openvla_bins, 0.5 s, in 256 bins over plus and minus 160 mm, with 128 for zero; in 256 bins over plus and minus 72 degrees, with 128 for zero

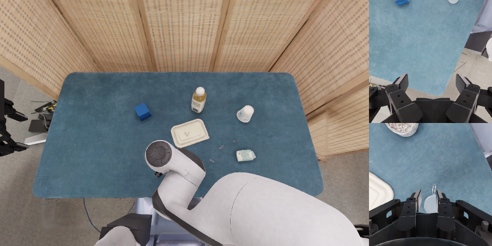R -71 181 744, -1 31 95, -58 77 -26, 26. L -428 25 442, -1 35 94, 34 88 -33, 76. Camera 852, 0 -35 -94

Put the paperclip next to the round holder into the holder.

126 136 150 128 128 129 77 128 128 128 128 128 128 228
